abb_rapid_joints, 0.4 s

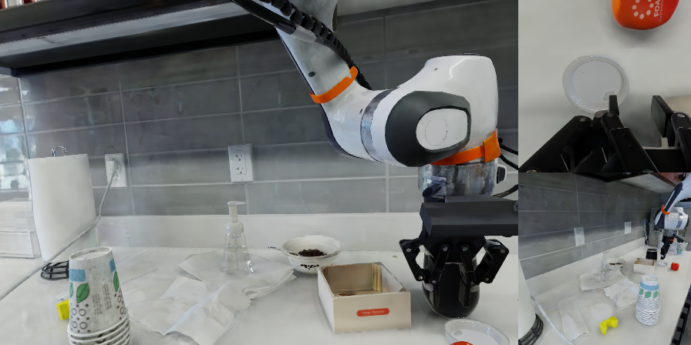R joints -26 24 -9 -119 16 147 -61, 503 -341 76, 11 2 -99, -23 97 0, 33. Camera -24 -301 334, 89 45 -10, 44 -89 -7
MoveAbsJ [-25.7,24.4,-9.5,-119.1,16.2,147.3,-60.8], vmax, fine, tool0;
g_MoveTo 32.8;

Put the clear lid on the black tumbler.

MoveAbsJ [-27.5,26.9,-7.5,-118.2,18.3,149.2,-64.1], vmax, fine, tool0;
g_MoveTo 33.2;
